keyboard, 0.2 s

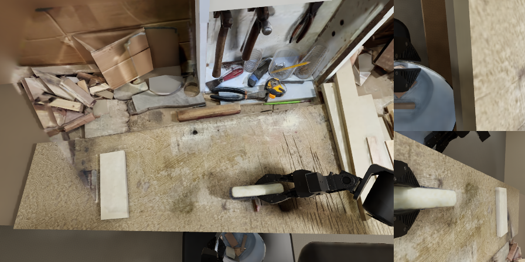R 207 792 93, -78 62 -5, -7 -1 100, 35. L 69 975 -81, 18 82 55, 98 -10 -16, 10. Camera 864, -1 93 36, 100 1 0

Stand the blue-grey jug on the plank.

R> a1 f16 s1 x35 L> a31 r8 s14 k1 e9 j3 x10
